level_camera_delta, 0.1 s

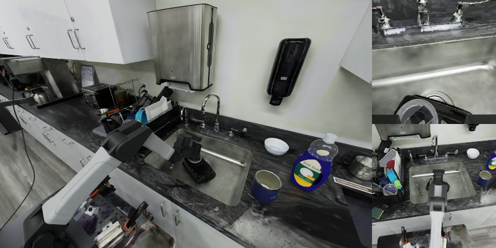R 50 598 613, 60 46 65, 73 0 -68, 25. Camera 721, -1 52 85, 100 3 0

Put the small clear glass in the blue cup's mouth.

R502501501500500500499
